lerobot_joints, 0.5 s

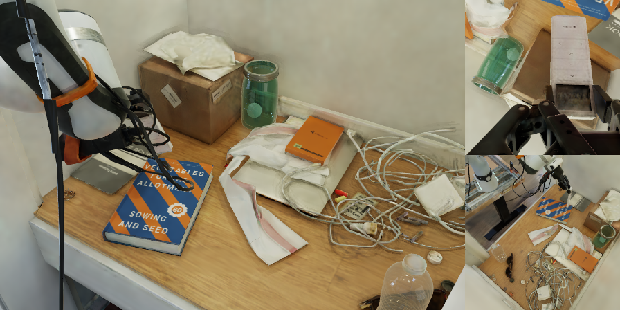R joints 9 15 22 -129 -125 156 106, 553 318 186, 78 15 -61, -46 80 -39, 44. Camera 116 -314 662, 59 51 -62, 66 -76 0
{"j1.pos": 8.7, "j2.pos": 14.7, "j3.pos": 22.2, "j4.pos": -129.0, "j5.pos": -125.2, "j6.pos": 155.9, "j7.pos": 106.4, "grip.pos": 51}

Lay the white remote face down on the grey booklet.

{"j1.pos": 3.3, "j2.pos": 28.4, "j3.pos": 29.7, "j4.pos": -116.5, "j5.pos": -139.2, "j6.pos": 157.4, "j7.pos": 137.0, "grip.pos": 5}
